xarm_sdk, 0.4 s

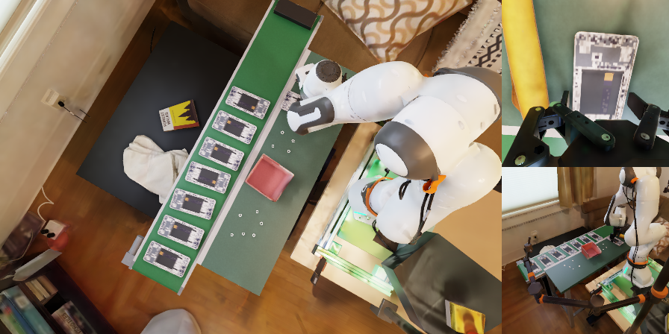R 377 -182 299, 1 0 -100, -14 99 -1, 89. Camera 374 217 1407, 5 -8 -100, -85 -52 0
arm.set_servo_cartesian([377.4, -181.9, 298.5, -179.6, 0.5, -171.8])
arm.set_gripper_position(850)

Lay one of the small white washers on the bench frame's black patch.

arm.set_servo_cartesian([377.3, -141.5, 341.0, -180.1, 0.0, -172.2])
